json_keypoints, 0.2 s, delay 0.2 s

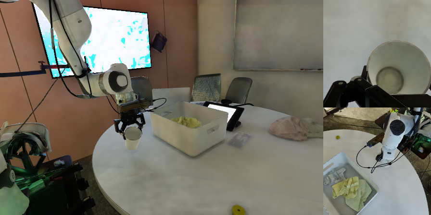R 470 129 110, 2 -17 -98, -100 2 -2, 82. Camera 225 -549 473, 50 81 -30, 84 -54 -6
{"arm": {"points": [467.8, 150.1, 228.2, 520.8, 128.1, 111.1, 418.9, 130.6, 108.9]}}

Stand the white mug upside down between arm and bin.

{"arm": {"points": [453.0, 73.4, 231.7, 488.9, 98.4, 115.8, 427.9, 101.4, 113.7]}}
